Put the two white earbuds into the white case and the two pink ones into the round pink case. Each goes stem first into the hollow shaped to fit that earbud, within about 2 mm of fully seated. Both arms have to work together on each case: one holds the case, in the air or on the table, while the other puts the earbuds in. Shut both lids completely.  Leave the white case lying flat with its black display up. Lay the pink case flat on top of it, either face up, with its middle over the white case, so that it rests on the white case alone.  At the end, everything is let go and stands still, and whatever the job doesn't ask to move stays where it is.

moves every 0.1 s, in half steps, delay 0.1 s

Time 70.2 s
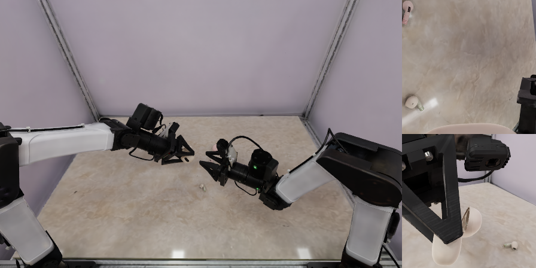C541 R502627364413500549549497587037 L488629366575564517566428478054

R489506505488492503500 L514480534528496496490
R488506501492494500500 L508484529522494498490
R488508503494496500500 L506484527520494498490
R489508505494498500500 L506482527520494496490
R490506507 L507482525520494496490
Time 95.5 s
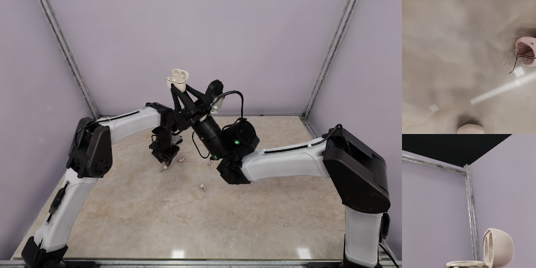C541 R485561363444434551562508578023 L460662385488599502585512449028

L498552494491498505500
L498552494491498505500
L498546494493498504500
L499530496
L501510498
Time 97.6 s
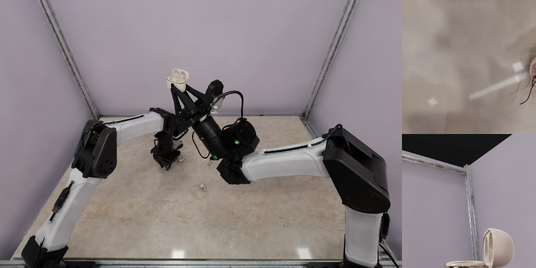C541 R485561363445434551562508578023 L459668384486599498586511450018

R507500502500502500490 L507360481531504483490
R507500502 L515356487536504479490
R511500501500504500490 L525356493541506476490
R511502503 L529366500545506475490
R513502502 L524378497543506475490
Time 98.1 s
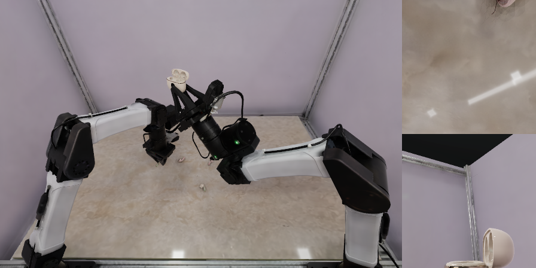C541 R486561363444434551562508578023 L459649378494599509586510450018

R515498502502506499490 L522374498545504475490
R518496503502506499490 L523366500547504474490
R520492503502506499490 L523364502549504474490
R520490505502506499490 L519364501549502474490
R522488504502508499490 L515366500549502474490
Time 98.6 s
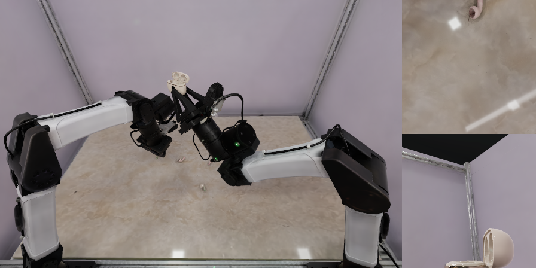C541 R486563363444435552562508578023 L461634374506597524585508448018

R524484504504508501490 L513368501549500476490
R523482502504508501490 L510364499549500474490
R526480503504508501490 L512362499549500474490
R527478501503506503490 L510364497549500474490
R527478501503506503490 L508362498549498474490
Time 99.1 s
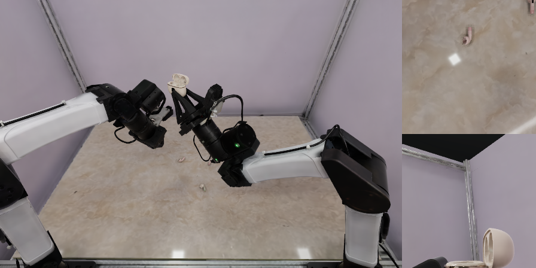C541 R486564363443436552563507577023 L463615371519588544585507448018

R527474501503506503490 L507362496549498474490
R527472501505506503490 L507362496548496472490
R527472501505506503490 L507360496550496471490
R525474499503506503490 L507358494549496469490
R521476500503504503490 L507358494548496470490
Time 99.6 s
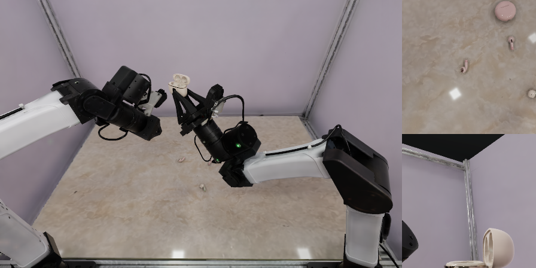C541 R487563363444436552563507577023 L465600368529577557585507447018

R511486501 L507354494547496468490
L508352491548494465490
R495506504 L508350491548494465490
R490508503 L509344489548494464490
R488506501498498499490 L509340489547494462490
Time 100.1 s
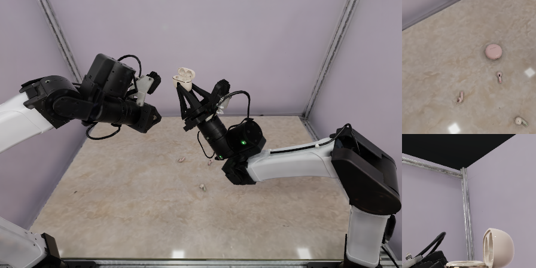C541 R489560362446434552564507576023 L468585364539561569585506447018

R486506502 L507338490547494460490
R484508502 L509328487548494455490
R487506504 L502346491541492461490
R485506504498496501490 L501338487542492459490
R480506504 L500334485542492457490
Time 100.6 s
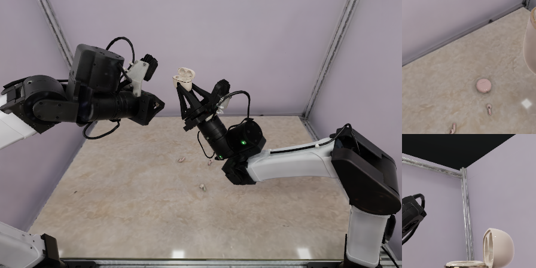C541 R489560363446434552564507576023 L472572362546546576584504447018

R480506504 L495356489537492462490
R478506504 L496344485536492459490
R474508503498494501490 L496336485537492456490
R474510503498494499490 L494350485534492459490
R472512504496494499490 L494360487533492462490
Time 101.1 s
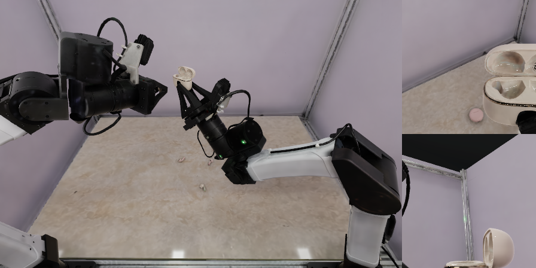C541 R489559362446433552564507576023 L477559360551530581585500447018

R470516504496494499490 L496378495528492465490
R468518503496494499490 L501376496528492465490
R468518503495494497490 L505388505526492468490
R468520503495494497490 L506410513521492473490
R470520502495494497490 L504432520517494479490
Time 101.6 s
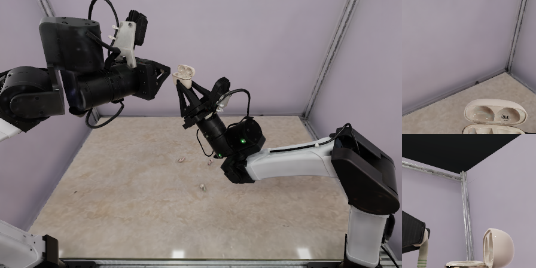C541 R489558363447433551564507576023 L480548359553517583585495447018

R470520502495494497490 L502438522515494481490
R470520502495494497490 L498438521515494481490
R470520502495494497490 L495438520517494481490
R471520502495494497490 L490442515517496481490
R476516496497492497490 L493446510517496481490
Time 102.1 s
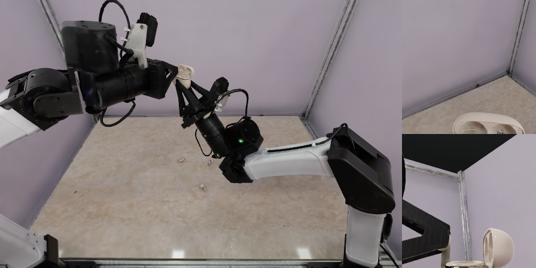C541 R488559364448433553565509575023 L483549363552516584585494448018

R481512493499492496490 L495456505516498483490
R487504491499494498490 L494466502515498485490
R499496498 L490466501513498488490
R505494503 L487464498513498488490
R507492502 L484460494515498485490
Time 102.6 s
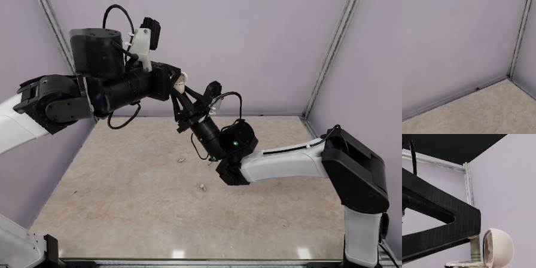C541 R485562363444435552562509578023 L485552365552515584586493449018

R507492502 L484462494513498488490
R509490502 L481462493513498488490
R510488499 L481460493512498490490
R510488499 L479460493510498491490
R510488499 L479460493510498493490
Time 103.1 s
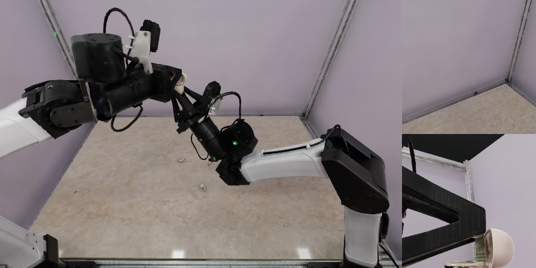C541 R484562363444436552562509578023 L485552365552512584585492448018

R508490500 L481460493510498493490
R508490500 L479460493510498493490
R508490498 L481460493510498493490
R506494498 L484464494509498493490
L489472497507498494490
R499504502 L494482500505498495490
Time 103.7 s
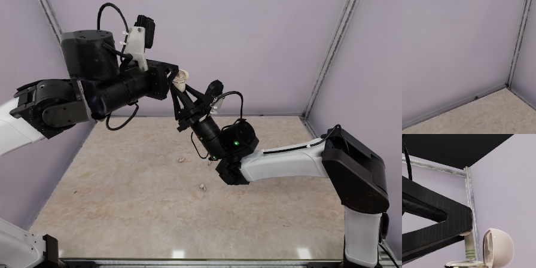C541 R485560362446433551562509578023 L483549364552509585585492448018

R497506503 L497490503
R497506503 L499494502
R497506503
R497506503
R496506501
